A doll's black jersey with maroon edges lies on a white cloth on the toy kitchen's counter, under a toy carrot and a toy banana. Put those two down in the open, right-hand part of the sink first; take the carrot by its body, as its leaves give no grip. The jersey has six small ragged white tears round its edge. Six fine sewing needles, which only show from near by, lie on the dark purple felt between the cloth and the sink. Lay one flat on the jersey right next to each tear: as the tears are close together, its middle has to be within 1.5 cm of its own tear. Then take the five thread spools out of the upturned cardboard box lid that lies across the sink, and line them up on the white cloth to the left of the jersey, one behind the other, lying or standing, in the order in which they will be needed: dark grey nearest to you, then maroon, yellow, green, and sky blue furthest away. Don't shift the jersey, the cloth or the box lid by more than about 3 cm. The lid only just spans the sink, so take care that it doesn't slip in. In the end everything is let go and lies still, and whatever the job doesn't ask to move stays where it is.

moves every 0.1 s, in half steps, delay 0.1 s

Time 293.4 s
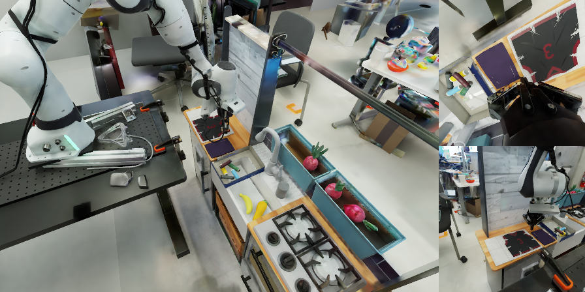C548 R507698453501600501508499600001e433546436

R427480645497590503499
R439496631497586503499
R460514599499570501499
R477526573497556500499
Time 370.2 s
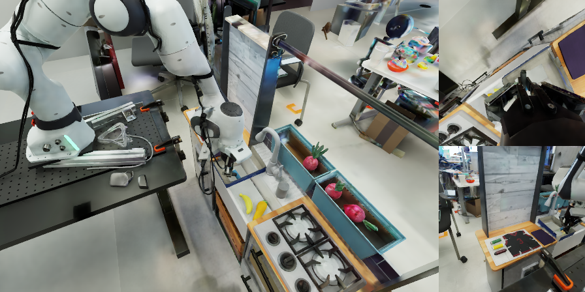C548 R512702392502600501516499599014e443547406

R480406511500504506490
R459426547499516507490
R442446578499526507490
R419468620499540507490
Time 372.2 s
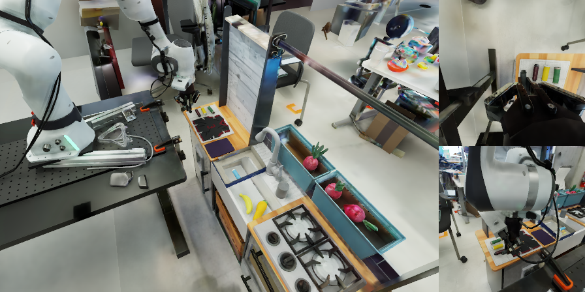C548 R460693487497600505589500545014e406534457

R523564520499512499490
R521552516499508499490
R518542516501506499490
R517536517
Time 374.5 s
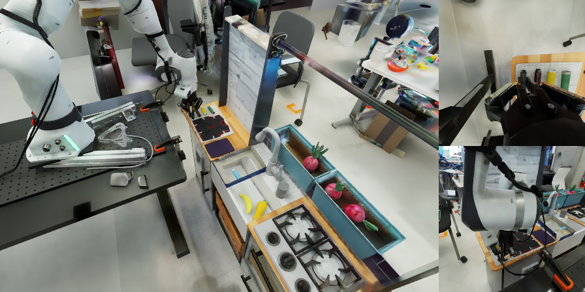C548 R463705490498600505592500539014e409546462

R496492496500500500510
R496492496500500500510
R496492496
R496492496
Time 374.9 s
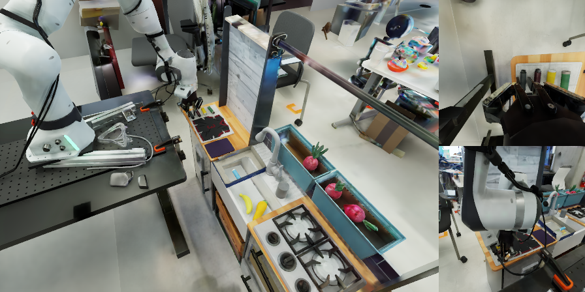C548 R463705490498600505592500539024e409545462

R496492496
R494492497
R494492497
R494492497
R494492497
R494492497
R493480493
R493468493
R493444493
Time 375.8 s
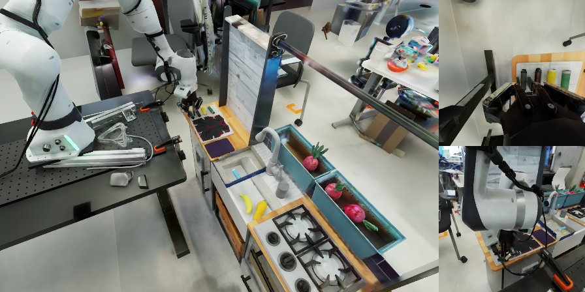C548 R463704490498600505592500539024e409544461

R496426493
R504414479
R510410465
R527428428494496503510
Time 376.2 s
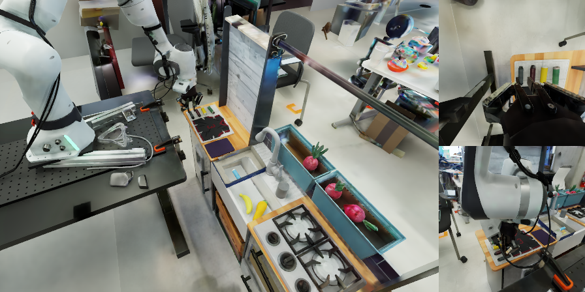C548 R464696489500600507592497538024e407538459

R544448397493494504510
R565472364490492504507
R578488346490492504500
R585496339490490504500
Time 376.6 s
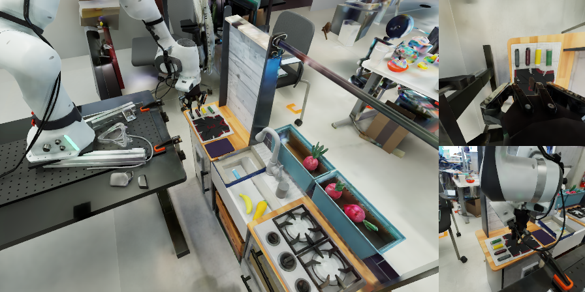C548 R472688475502600504593497537034e409531454

R587498340493490504500
R588500345494490506500
R590502349497490506500
R594504353497488506500
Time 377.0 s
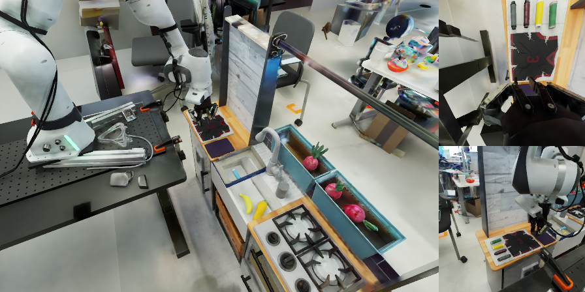C548 R485688450502600500593498537034e418531445

R599506356500488506500
R604510355499488504500
R607514352499488504500
R607520352499488504500
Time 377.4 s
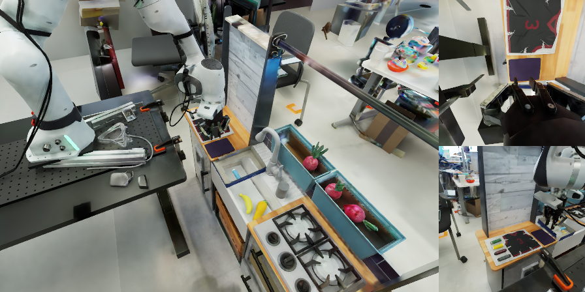C548 R498686426502600501592498538034e427532434

R607522352497488506500
R599528365497488506500
R594532376497488506500
R577552404497488506500
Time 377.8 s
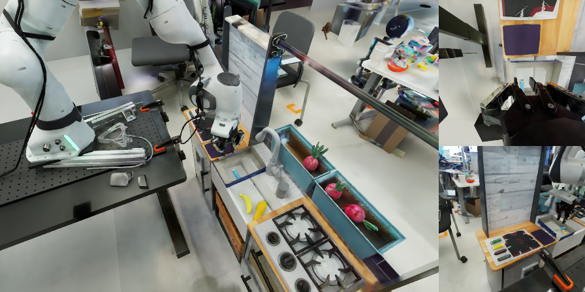C548 R512686404502600502592497539034e435537424

R564572425496488504500
R544584453494488506500
R531590477496490507500
R523586494497490506500
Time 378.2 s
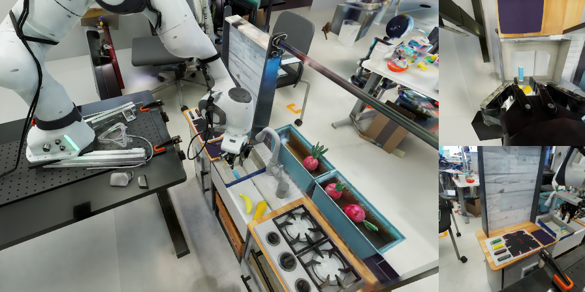C548 R519692392502600501592498540034e440544418

R520578500499490504500
R518564499499492504500
R518554496499492501500
R518544496499494501500
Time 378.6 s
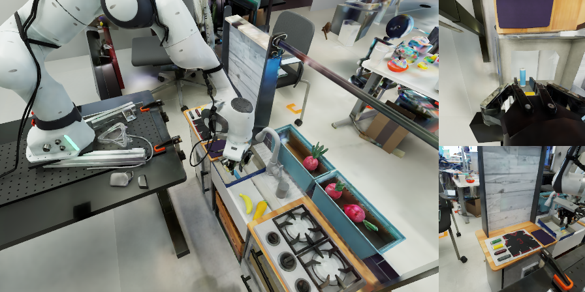C548 R519701392500600501591500541034e443552418

R518538496499494501500
R514532494500494500500
R510530493500494500500
R509526494500494500500
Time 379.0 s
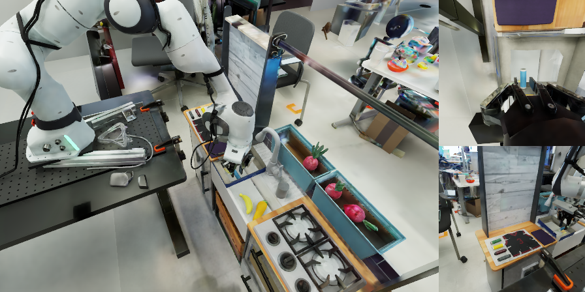C548 R519704392500600501591500541034e444555417

R511522494499494499500
R513520496497492500500
R513520496497492500500
R513520496497492500500
R513520496497492500500
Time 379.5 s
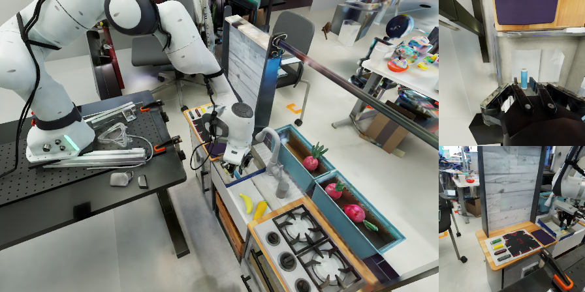C548 R519704392500600501591500541034e444555417

R510518496497494500500
R507514496
R506506494
R503500494
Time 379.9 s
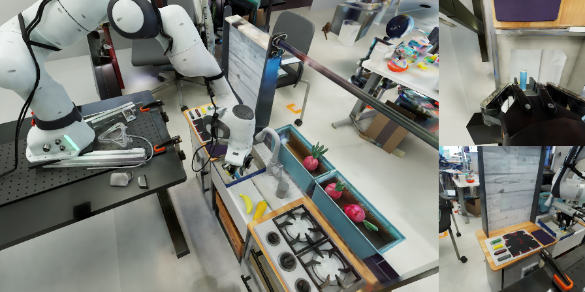C548 R520707392500600500590500543034e445558417

R503496494
R499496496
R497498497
R496498499
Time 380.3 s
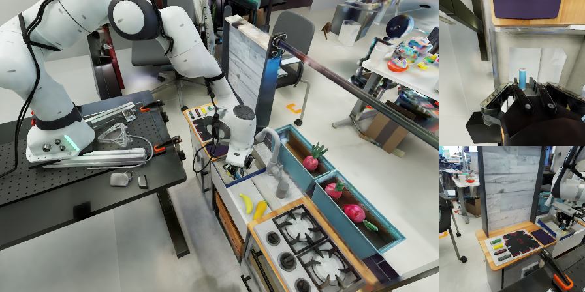C548 R521707392500600500590500544034e445559417

R497498500
R496498501
R496498501
R496498501
R496498501
R496498501
R496498501
R496498501
R496498501
R496498501
R496498501
R496498501501500501466
R499498501501500501466
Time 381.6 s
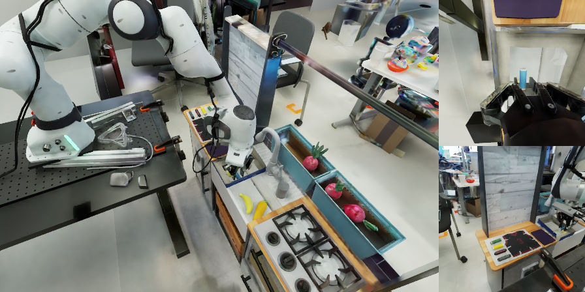C548 R521707391500600500590500544032e445559417

R499498501500500500470
R499496501500500500480
R499496501500500500484
R499496501500500500484
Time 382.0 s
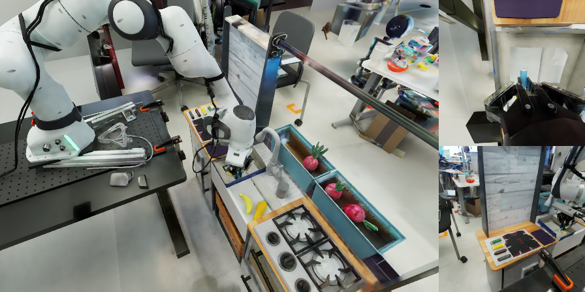C548 R521707391500600500590500544016e445558417

R499496501500500500484
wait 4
R496492504
R490488507
R490472513
R490460516
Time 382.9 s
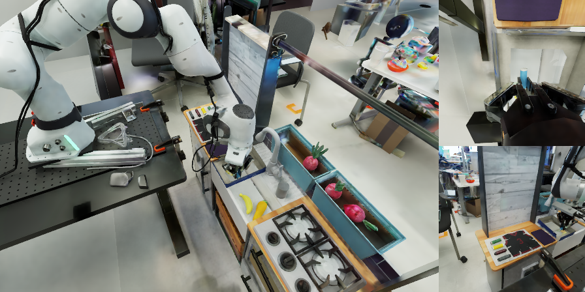C548 R520706392500600500590500544016e444557418

R491436517
R490420518
R489412520
R486412523500500500490
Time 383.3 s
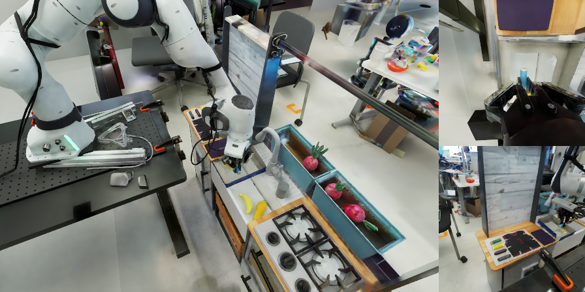C548 R520698395500600499590500544016e442550420

R476434552492500497490
R469456582484500496490
R459480626477500491490
R456492654470498487490
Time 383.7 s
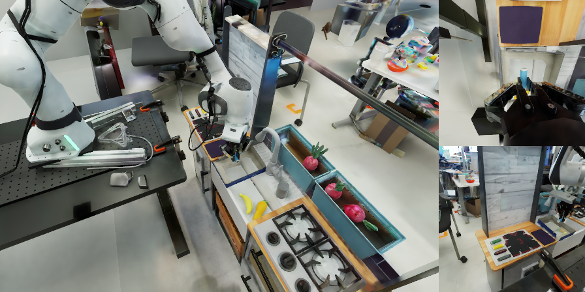C548 R517688403500600496590501544016e436542427

R454498670469498486490
R458498671470498484490
R467500665479498479490
R475504657487496476490
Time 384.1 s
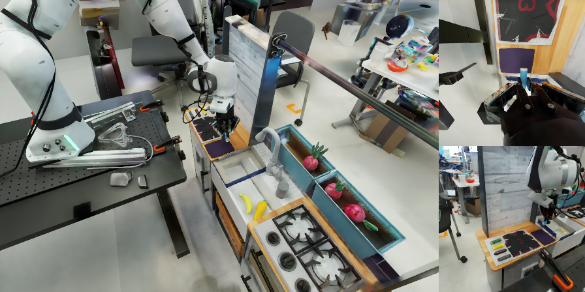C548 R507686432504599484590504544016e423541447

R481506654502496467490
R484506657513494462490
R483506661527494459490
R475506671537494461490
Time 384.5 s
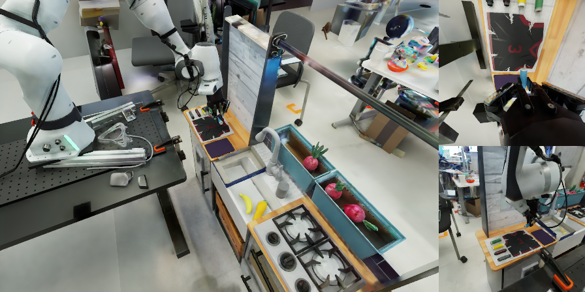C548 R501686458518597485588491547016e411541459

R477518670540496472490
R483528664540496483490
R501540640534496492490
R522550622528496497490
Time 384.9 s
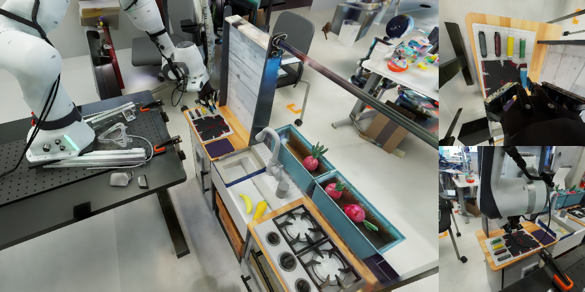C548 R492689485530595503584472546016e409543461

R539560585520498497490
R546568561514500497490
R544570538510500496490
R540566526506500494490
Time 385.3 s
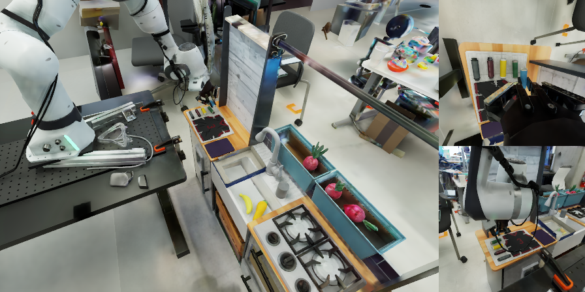C548 R493694497529595512584469544016e414548459

R537556517504500496490
R534546514503500494490
R530538513503500494490
R528534511504500496490
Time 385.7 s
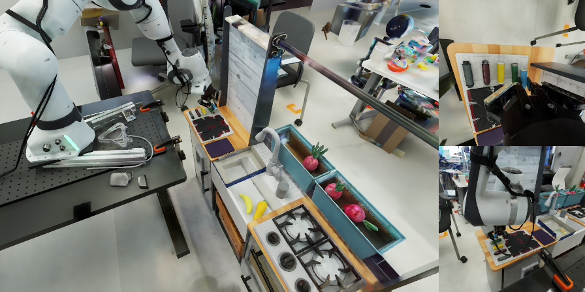C548 R495700499529595513584468544016e416553460

R527532507
R525530506
R524528504
R523524506
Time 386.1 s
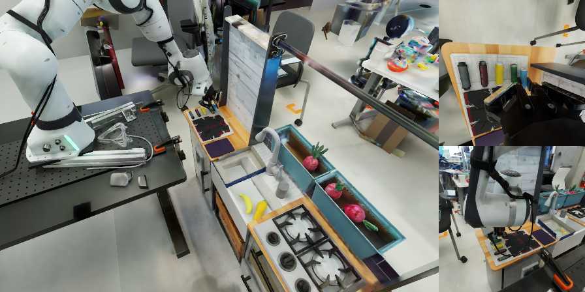C548 R496701500529595513584468544016e417555460

R520524506
R518522504
R518522504
R516522504
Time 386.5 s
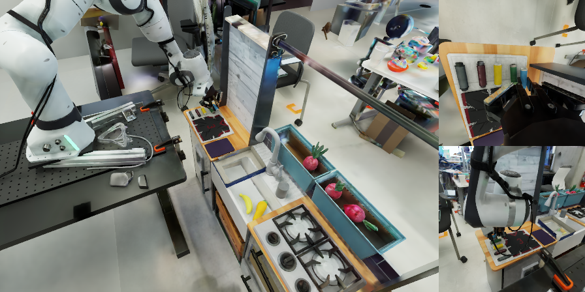C548 R497702500529595514584467544016e417557460

R510520501
R503516497
R499512496
R494506494
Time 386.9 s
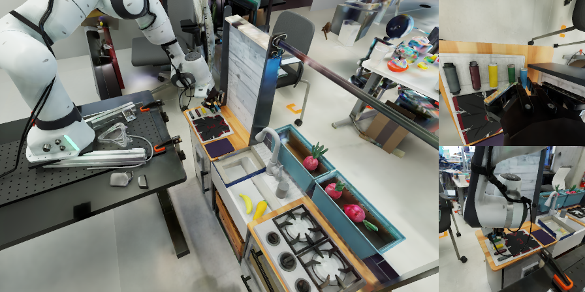C548 R499703501531594515583465543016e419559460

R492504494
R493500496
R494496497
R494496497
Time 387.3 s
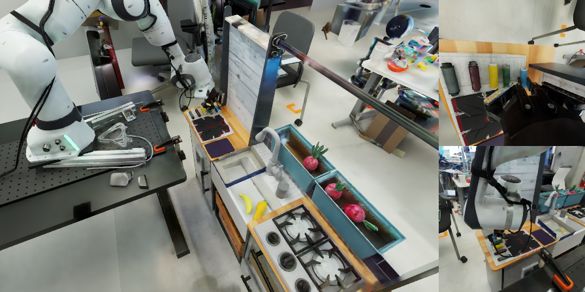C548 R499705501531594515583465543016e419560460

R494498497
R494498497
R494496497
R492492497
R489488497
R484490496
R482492496
R480494497
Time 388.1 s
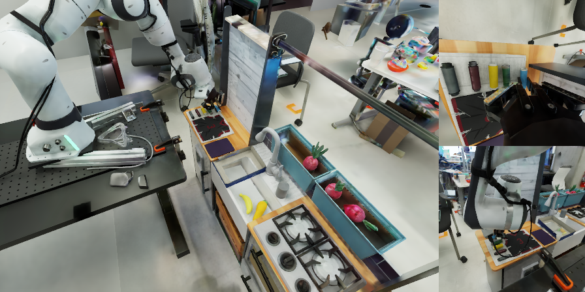C548 R499705501531594515583465543016e419560460

R482498496
R482498496
R482498496
R482498496
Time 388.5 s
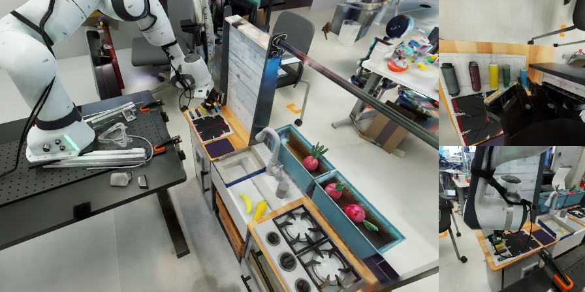C548 R499705501532594515583465543016e419560460

R482498496
R482498496
R482498496
R482498496
R482498496
R493494499
R501492501
R501492501499500501514
R501492501499500501508
R501492501499500501508
R497496500
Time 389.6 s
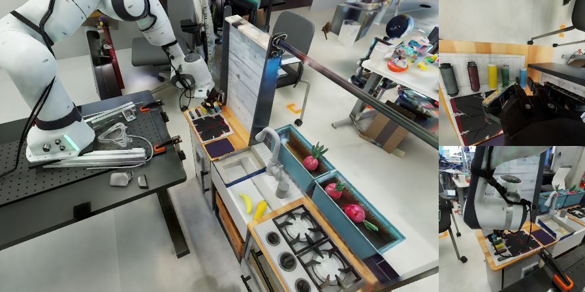C548 R500704501532593515583464543024e419560460

R496494499
R496494499
R496494499
R497494500
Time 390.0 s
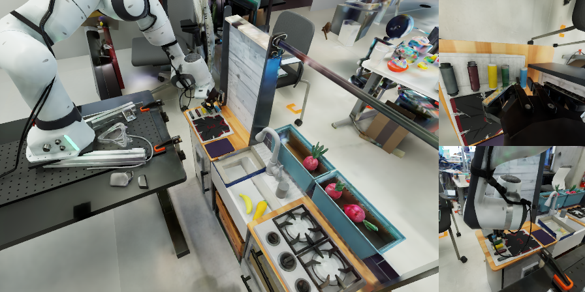C548 R500704501532594515583465543023e419560460

R497494500
R497494500
R487482496
R477468491
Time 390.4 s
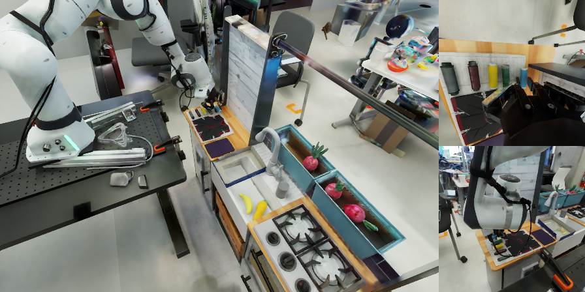C548 R499704501531594515583466544023e418560460

R463450483494486503500
R452432477489472503500
R451424476480448506500
R452424474473430507500
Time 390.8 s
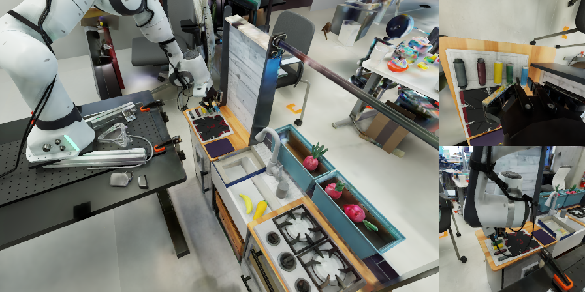C548 R496701499529595514581468550023e417556460

R460428469472420508500
R463432466472414508500
R469438463473412510500
R472442463476410510500
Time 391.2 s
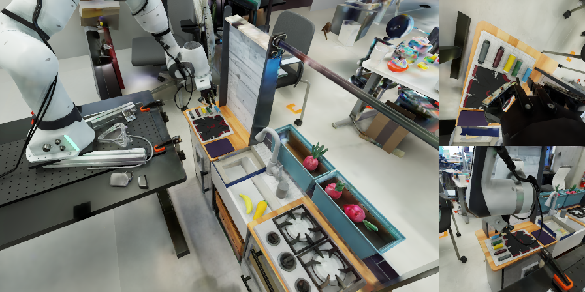C548 R491693496521597509557480580023e415545458

R479444462477408511500
R485444462482408513500
R492444460484408513500
R497444460486408514500
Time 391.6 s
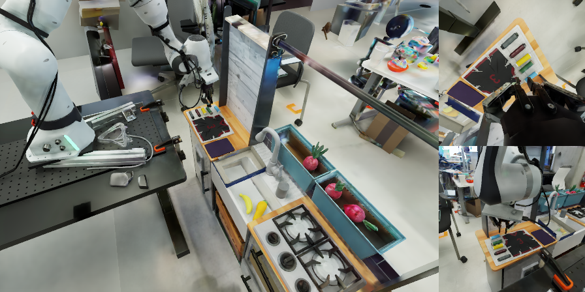C548 R489688491511599504518494598023e416538453

R502444462490406516500
R504442462493406516500
R517448475497432511500
R528454489501458507500
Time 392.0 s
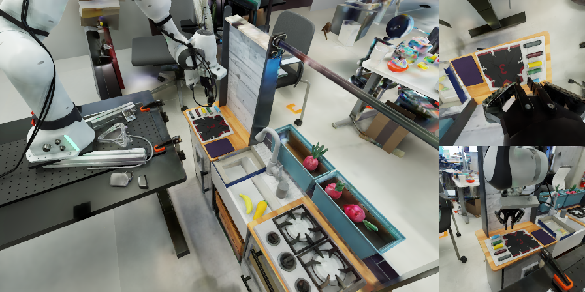C548 R489682484501600499476501597023e419533446

R525466503503476503500
R518478513504484499500
R511486517503488497500
R507490516503490497500
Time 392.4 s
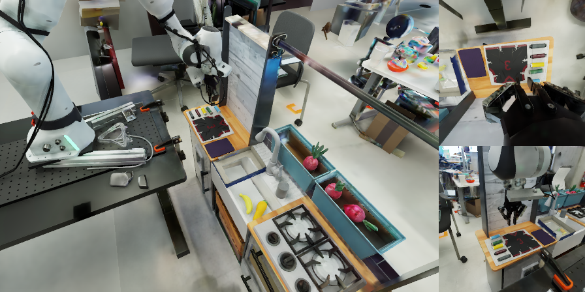C548 R491679481499600498466501594023e420531443

R508488514503490497500
R510488513503490497500
R510490510503492497500
R508492506
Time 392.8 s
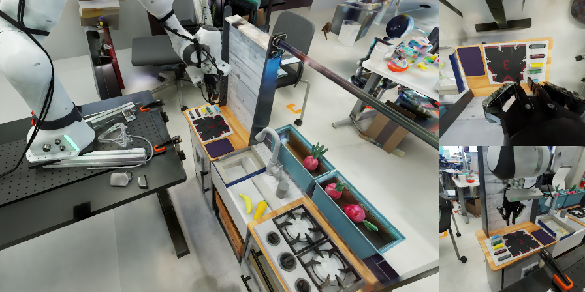C548 R491678483499600499463501593023e420531443

R507494501
R503496500
hold
hold
